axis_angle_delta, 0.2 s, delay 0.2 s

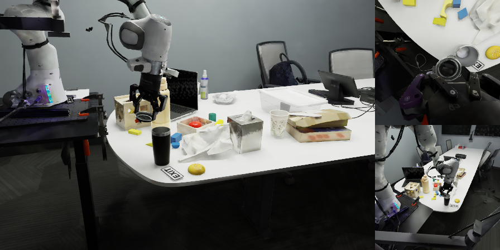R 364 -316 198, -18 14 -97, 76 -60 -23, 70. Camera 231 -1378 559, 25 90 -35, 96 -27 0

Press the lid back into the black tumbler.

position: 5.4 -1.0 -1.7; rotation: -0.24 0.09 0.97 0.1; gripper: 5.8
